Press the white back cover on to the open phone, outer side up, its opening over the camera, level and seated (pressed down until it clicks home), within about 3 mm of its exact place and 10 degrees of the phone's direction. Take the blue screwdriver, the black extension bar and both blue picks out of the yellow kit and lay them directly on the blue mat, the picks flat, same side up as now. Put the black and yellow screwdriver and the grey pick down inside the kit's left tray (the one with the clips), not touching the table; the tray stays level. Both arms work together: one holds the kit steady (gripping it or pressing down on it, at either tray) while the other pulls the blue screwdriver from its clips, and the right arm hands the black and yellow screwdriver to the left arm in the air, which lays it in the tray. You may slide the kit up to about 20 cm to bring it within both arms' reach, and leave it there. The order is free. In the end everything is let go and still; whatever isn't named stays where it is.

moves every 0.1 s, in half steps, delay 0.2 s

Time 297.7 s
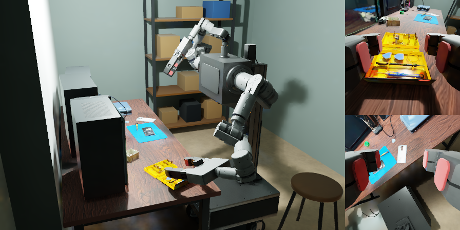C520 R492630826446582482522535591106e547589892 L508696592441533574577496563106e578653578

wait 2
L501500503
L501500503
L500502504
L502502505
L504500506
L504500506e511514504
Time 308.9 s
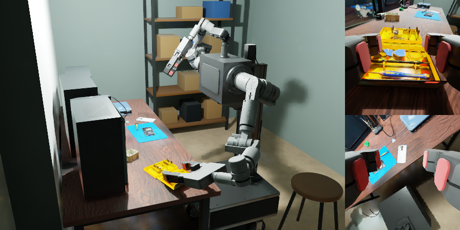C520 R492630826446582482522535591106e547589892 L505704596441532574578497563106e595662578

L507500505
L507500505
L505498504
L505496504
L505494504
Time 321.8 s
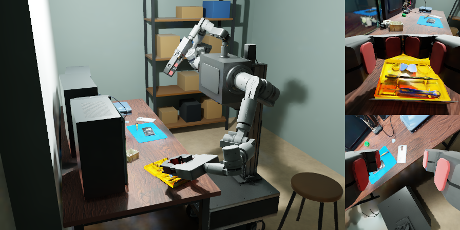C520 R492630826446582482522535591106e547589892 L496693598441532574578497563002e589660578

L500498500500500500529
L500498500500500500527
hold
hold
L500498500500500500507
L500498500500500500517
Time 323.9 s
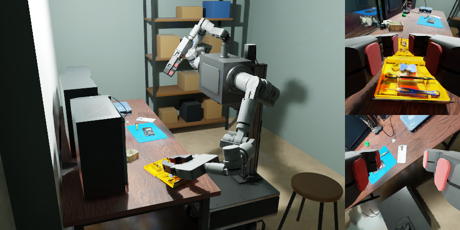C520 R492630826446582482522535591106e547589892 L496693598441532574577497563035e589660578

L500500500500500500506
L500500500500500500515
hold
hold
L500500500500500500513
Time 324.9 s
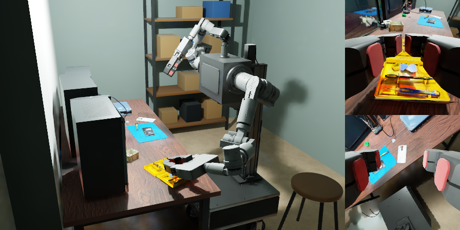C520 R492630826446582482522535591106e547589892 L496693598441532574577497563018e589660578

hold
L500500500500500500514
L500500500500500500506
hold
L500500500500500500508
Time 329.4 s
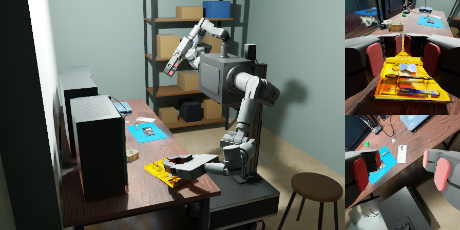C520 R492630826446582482522535591106e547589892 L496693598441532574577497563020e589660578

hold
hold
L500498500500500500507
L500498500500500500513
hold
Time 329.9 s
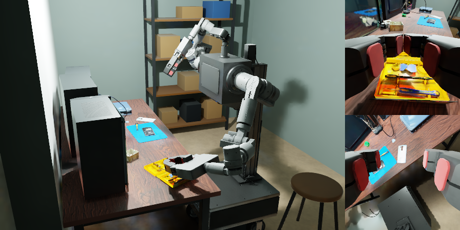C520 R492630826446582482522535591106e547589892 L496693598441532574577497563021e589660578

hold
hold
L500500500500500500513
L500500500500500500507
hold
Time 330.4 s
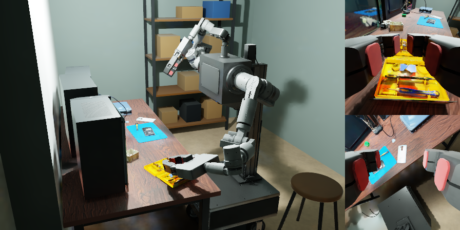C520 R492630826446582482522535591106e547589892 L496693598441532574577497563028e589660578

hold
L500500500500500500507
L500500500500500500514
hold
hold
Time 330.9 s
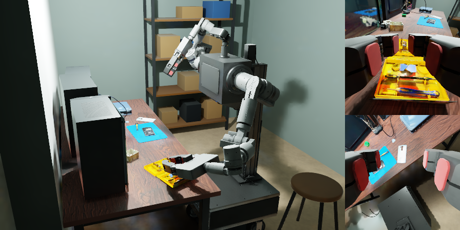C520 R492630826446582482522535591106e547589892 L496693598441532574577497563031e589660578

hold
L500500500500500500510
L500500500500500500516
hold
hold
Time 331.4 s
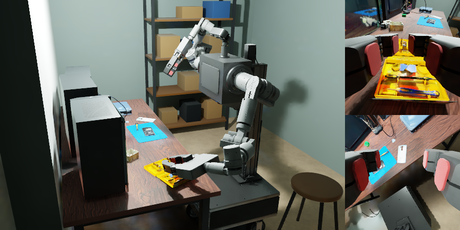C520 R492630826446582482522535591106e547589892 L496693598441532574577497563031e589660578

L500500500500500500506
L500500500500500500510
L500500500500500500506
hold
hold
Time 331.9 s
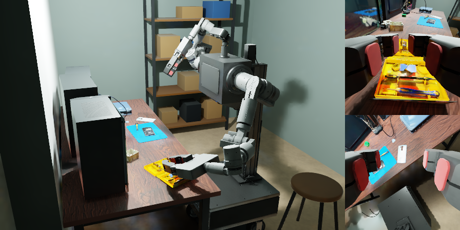C520 R492630826446582482522535591106e547589892 L496693598441532574577497563030e589660578

L500500500500500500506
L500500500500500500515
hold
hold
hold
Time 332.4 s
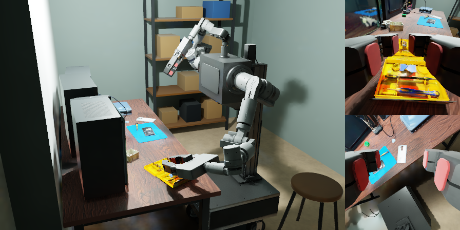C520 R492630826446582482522535591106e547589892 L496693598441532574577497563028e589660578

L500500500500500500512
L500500500500500500507
hold
hold
L500500500500500500510
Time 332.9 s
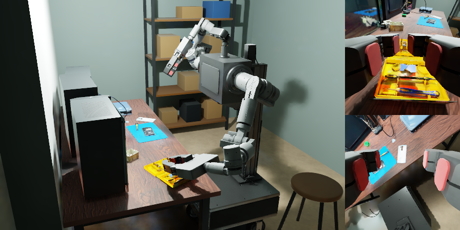C520 R492630826446582482522535591106e547589892 L496693598441532574577497563027e589660578

L500502500500500500514
hold
hold
hold
L500500500500500500511
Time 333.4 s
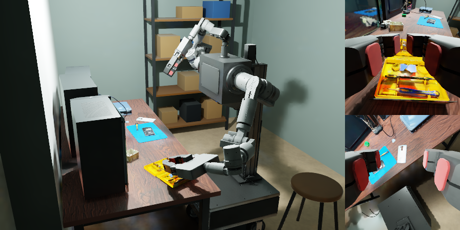C520 R492630826446582482522535591106e547589892 L496693598441532574577497563018e589660578

L500500500500500500509
hold
hold
L500500500500500500509
L500500500500500500515
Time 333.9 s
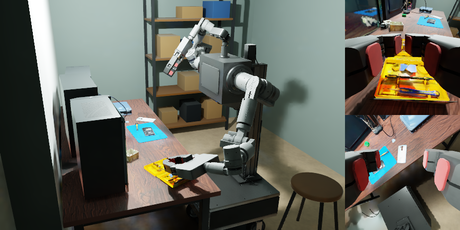C520 R492630826446582482522535591106e547589892 L496693598441532574577497563014e589660578

hold
hold
L500500500500500500506
L500500500500500500522
hold
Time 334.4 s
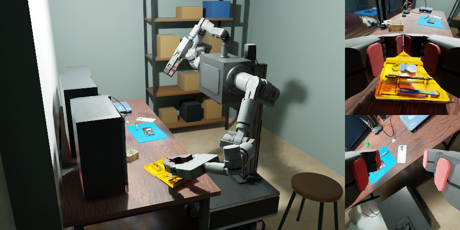C520 R492630826446582482522535591106e547589892 L496693598441532574577497563020e589660578

hold
hold
L500500500500500500513
L500500500500500500505
hold
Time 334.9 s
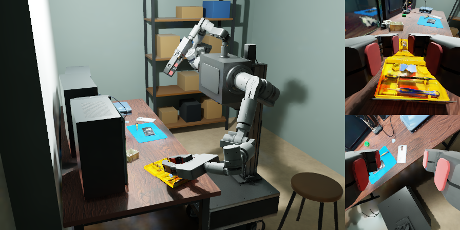C520 R492630826446582482522535591106e547589892 L496693598441532574577497563030e589660578

hold
L500500500500500500512
L500500500500500500509
hold
hold
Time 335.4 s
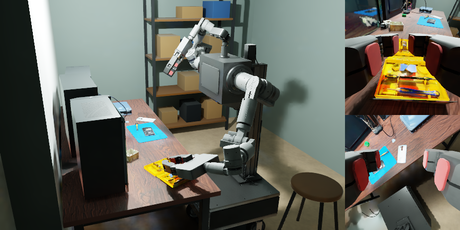C520 R492630826446582482522535591106e547589892 L496693598441532574577497563031e589660578

L500500500500500500507
L500500500500500500518
hold
hold
hold
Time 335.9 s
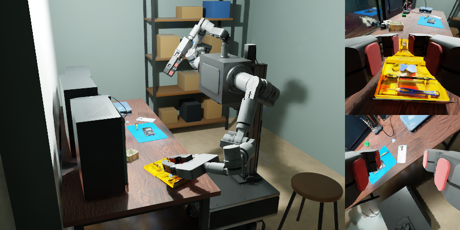C520 R492630826446582482522535591106e547589892 L496693598441532574577497563030e589660578

L500500500500500500511
L500500500500500500507
hold
hold
L500500500500500500505
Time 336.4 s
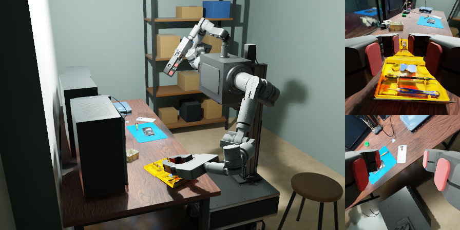C520 R492630826446582482522535591106e547589892 L496693598441532574577497563025e589660578

L500500500500500500516
L500500500500500500505
hold
hold
L500500500500500500510
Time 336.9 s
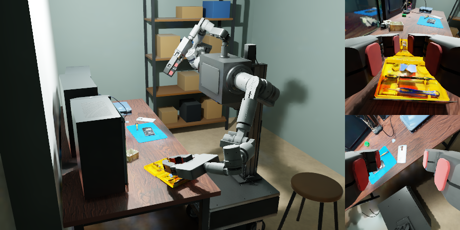C520 R492630826446582482522535591106e547589892 L496693598441532574577497563021e589660578

L500500500500500500509
hold
hold
L500500500500500500506
L500500500500500500515
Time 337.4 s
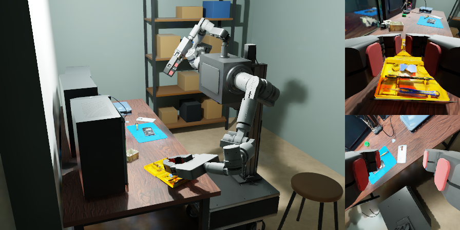C520 R492630826446582482522535591106e547589892 L496693598441532574577497563019e589660578

hold
hold
hold
L500500500500500500512
L500500500500500500508
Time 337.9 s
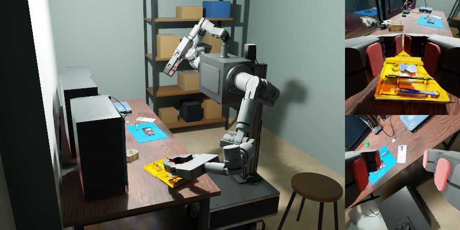C520 R492630826446582482522535591106e547589892 L496693598441532574577497563012e589660578

hold
hold
L500500500500500500507
L500500500500500500515
L500500500500500500505
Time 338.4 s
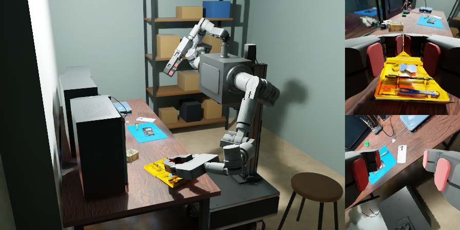C520 R492630826446582482522535591106e547589892 L496693598441532574577497563020e589660578

hold
hold
L500500500500500500506
L500500500500500500511
hold
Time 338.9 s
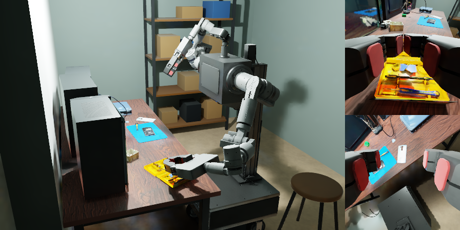C520 R492630826446582482522535591106e547589892 L496693598441532574577497563020e589661578

L500506494499496502540
L499510485498494506540
L500512483497494507540
L500512483497494507540
L500508489499496504518
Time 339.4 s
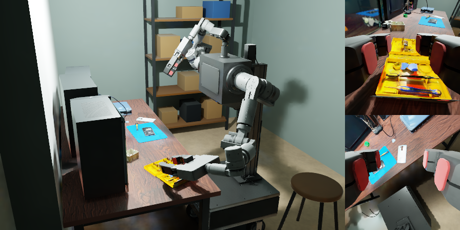C520 R492630826446582482522535591106e547589892 L496694596438531572576499565079e591662579

L499506491499498504506
L500508489498496506500
L500508489498496506500
L500508489499496504500
L500508489497496503500
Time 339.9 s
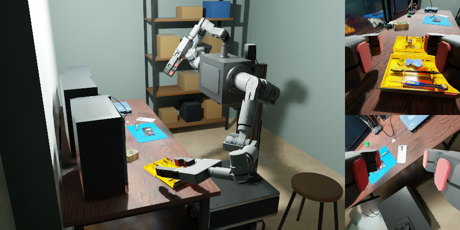C520 R492630826446582482522535591106e547589892 L496696593434529569573504568106e593664581

L499506491497496503500
L501506492499498504500
L500506494499498504500
L498504493
L498504493499498504500
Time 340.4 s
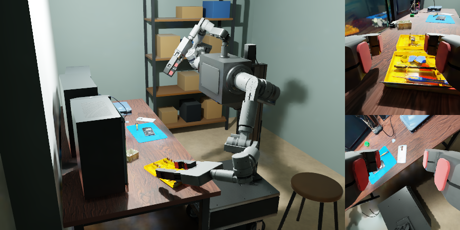C520 R492630826446582482522535591106e547589892 L496698591431528567571507570106e595665582

L500504494
L500504496
L500502496499498502500
L500502496
L501504496
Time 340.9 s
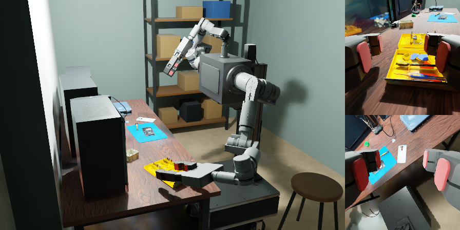C520 R492630826446582482522535591106e547589892 L496699590430527566570509571106e595665582

L500504496499498502500
L500502496
L501502496499498502500
L500502496
L499504497499498502500
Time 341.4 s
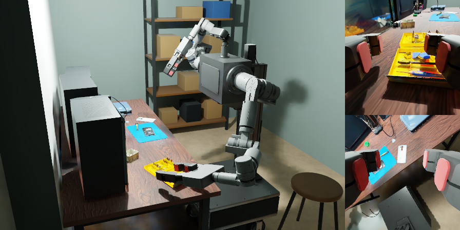C520 R492630826446582482522535591106e547589892 L496700588428527564569511572106e596666582

L499502497
L500502496499498502500
L500502496
L501504498
hold
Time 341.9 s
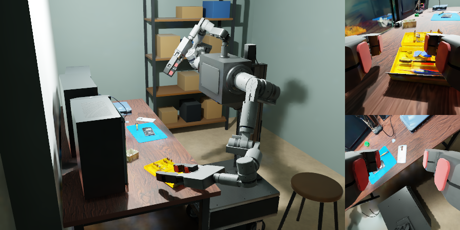C520 R492630826446582482522535591106e547589892 L496700587427526563567512573106e597666583

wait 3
L501500498
L503502499
L503504497
L503504497
L503502497
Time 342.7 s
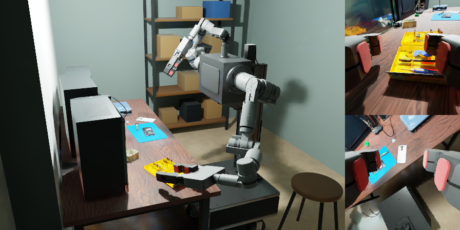C520 R492630826446582482522535591106e547589892 L496701587427526563567512573106e597666583

L501502498
L501504498
L503504497
L503502497
L503502499
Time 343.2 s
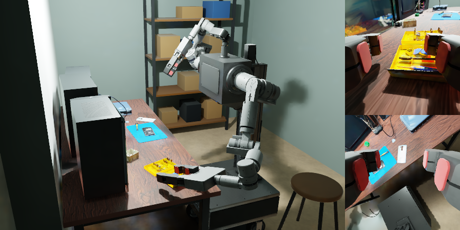C520 R492630826446582482522535591106e547589892 L497702586427526563567512573106e598666582

L500504500
L500506500
L500506500
L501504498
hold
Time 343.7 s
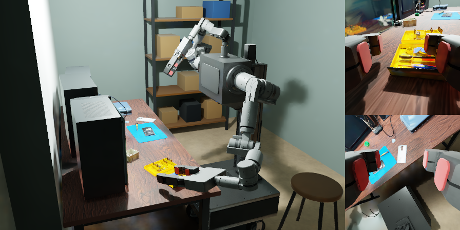C520 R492630826446582482522535591106e547589892 L497702586426525563567513573106e598666582

L500502500
L500504500
hold
L500504500
L500506500
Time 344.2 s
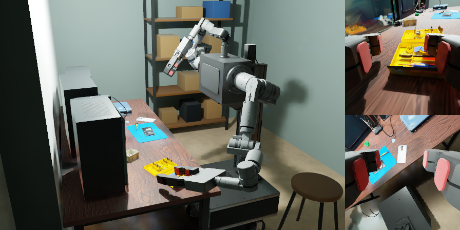C520 R492630826446582482522535591106e547589892 L497703586426525563567513573106e598666582

L500506500
L501504498
L500500500
hold
hold
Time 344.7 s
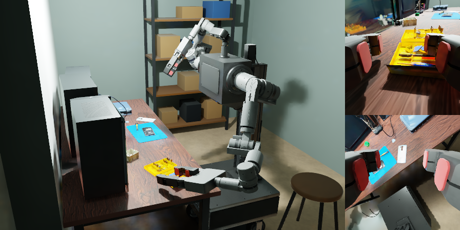C520 R492630826446582482522535591106e547589892 L497704586426525563567512573106e598666581

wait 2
L497502501
L496502505
L497502503
L497502503
L495500502
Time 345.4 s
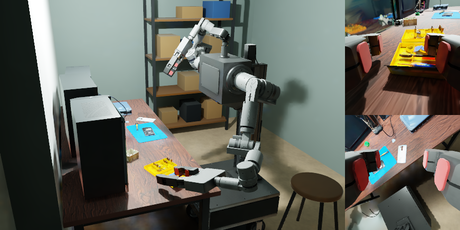C520 R492630826446582482522535591106e547589892 L496704586426525563567512573106e598666582

L495500502
L496502499
L495502496
L494500498
L496500499
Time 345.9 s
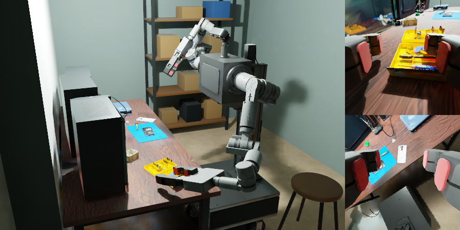C520 R492630826446582482522535591106e547589892 L495704587426525563567512573106e597666582

L497502497
L497502497
L497500497
L497500497
L495500496
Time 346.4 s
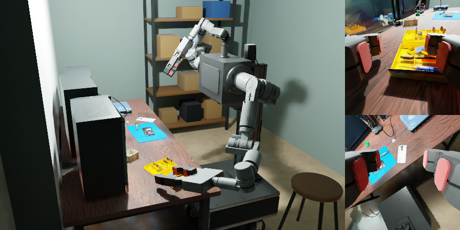C520 R492630826446582482522535591106e547589892 L494704587426525563567512573106e596665582

L495500496
L497500497
L497502497
L495502496
L495500496
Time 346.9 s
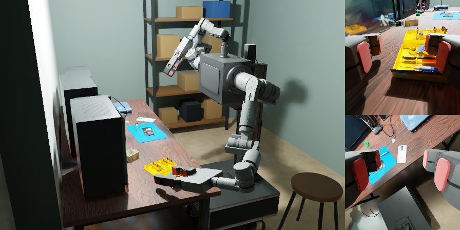C520 R492630826446582482522535591106e547589892 L493704586427525563567512573106e596665581

L497500497
hold
hold
hold
hold
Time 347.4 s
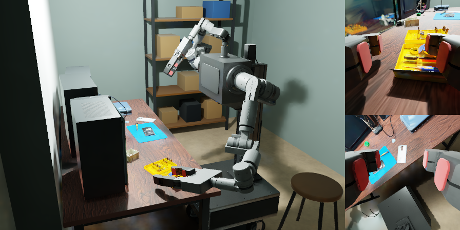C520 R492630826446582482522535591106e547589892 L493704586426525563567512573106e595664580

L499500497
hold
L499496497
L498496499
L500496500
L502494501
L503492503
